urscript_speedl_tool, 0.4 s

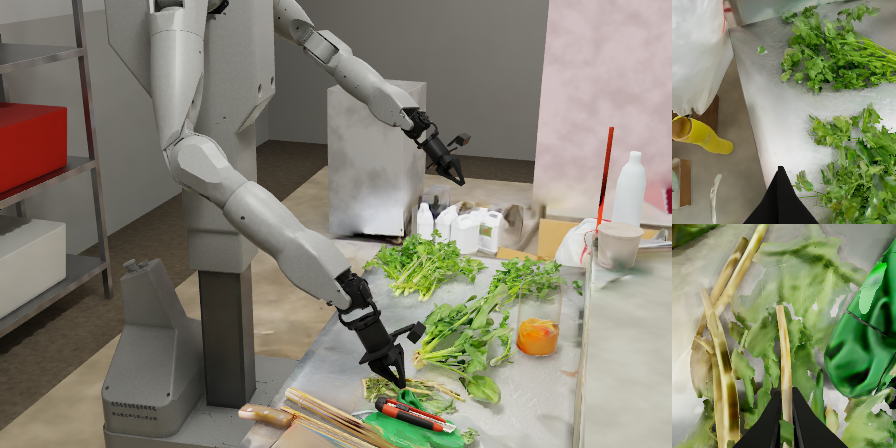R 133 866 1415, 49 85 -18, -34 0 -94, 7. L 358 659 2159, 60 70 -38, -55 1 -84, 0. Base. Head -17 66. Camera 893, 0 34 94, 100 0 0

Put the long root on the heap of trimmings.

speedl(in_tool([0.000, 0.000, 0.000, 0.00, 0.00, -0.01]), a=5) # right
rq_move(195) # right
speedl(in_tool([0.000, 0.000, 0.000, 0.00, 0.00, 0.00]), a=5) # left
rq_move(255) # left
set_base([0.000, 0.000, 0.000])
set_head([0.00, 0.00])
